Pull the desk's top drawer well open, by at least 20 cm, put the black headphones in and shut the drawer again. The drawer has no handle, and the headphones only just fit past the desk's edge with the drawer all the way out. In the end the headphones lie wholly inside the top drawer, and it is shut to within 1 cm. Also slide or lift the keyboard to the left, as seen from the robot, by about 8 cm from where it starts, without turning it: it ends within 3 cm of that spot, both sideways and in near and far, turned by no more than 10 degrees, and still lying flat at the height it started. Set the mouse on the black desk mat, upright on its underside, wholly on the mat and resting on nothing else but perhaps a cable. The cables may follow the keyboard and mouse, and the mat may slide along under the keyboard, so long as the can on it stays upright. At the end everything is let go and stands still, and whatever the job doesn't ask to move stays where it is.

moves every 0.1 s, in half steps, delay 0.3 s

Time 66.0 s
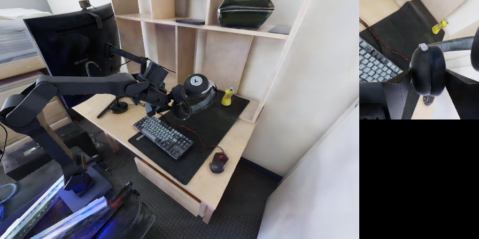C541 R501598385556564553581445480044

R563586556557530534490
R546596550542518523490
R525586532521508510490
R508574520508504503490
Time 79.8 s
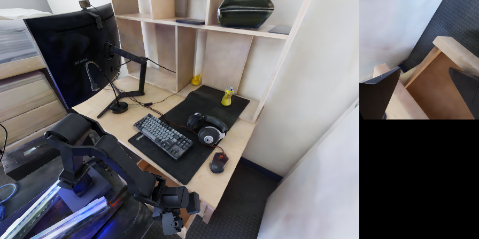C541 R509666300554584500416554499084

R496504496503508506500
R493504493501510507500
R492506494501510507500
R492504494501510507500
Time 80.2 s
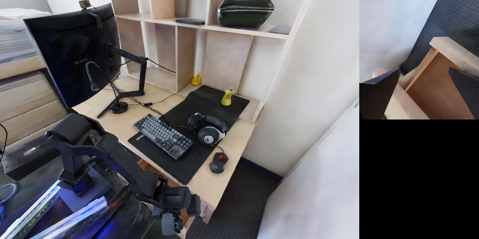C541 R509666300550586498414550505084

R493504496501508507500
R492504494501508507500
R492504494501508507500
R494496494500506503500
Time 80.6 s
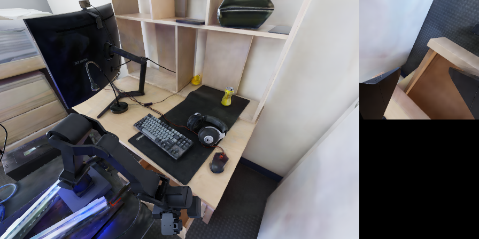C541 R508666299547588496413547510084

R497488497
R497474500
R499460499
R501452501
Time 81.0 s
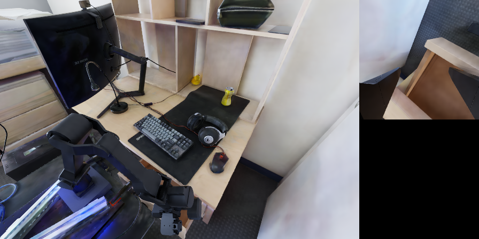C541 R508666299544589495412545514084

R503446503
R503468503
R504486504
R504496502
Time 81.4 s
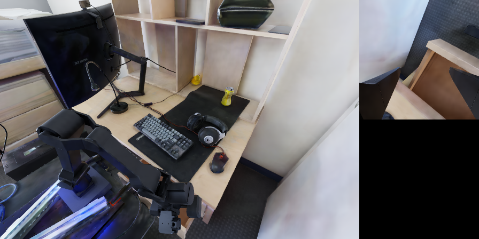C541 R506659298542590494411543515084

R501496499
R503496500
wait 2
R515488516496488498493
R531478529492474500493
R550462560483450497500
R565450582477434497505
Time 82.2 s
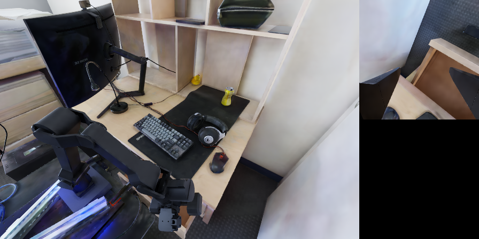C541 R507656299543590494411543514083

R569440603473426495500
R564440610473424495500
R550440616473426492500
R543440620475426491500
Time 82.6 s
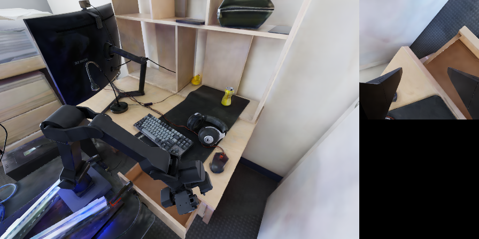C541 R517649311546589499414545476077

R531440622473428490500
R523444625472428491500
R510448629473428492500
R500454630473430492500
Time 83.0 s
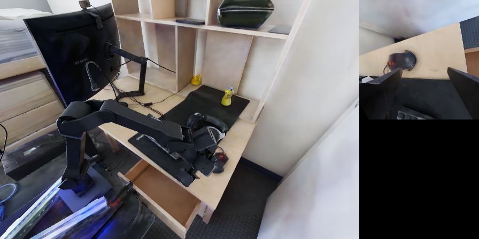C541 R527637334549587509441540430077

R487460631473430492500
R480466633473430492500
R468476631473430492500
R462480631473430492500
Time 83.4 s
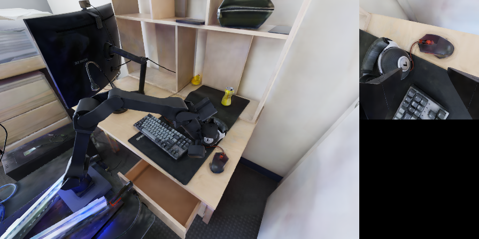C541 R529627360547587518486527405077

R454490625475434494500
R448494619476436492500
R456498590483450494500
R466502560489466497500
